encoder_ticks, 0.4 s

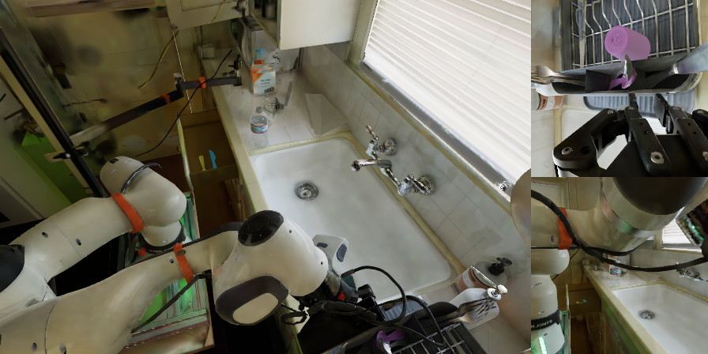R joints -141 83 104 -138 -95 119 -83, 403 -420 392, 51 -33 -79, -84 -3 -54, 23. Camera 179 -520 1008, 18 65 -74, 96 -27 0
442,2990,3237,474,962,3400,1106,23

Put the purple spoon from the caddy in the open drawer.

440,2969,3238,478,964,3402,1092,23
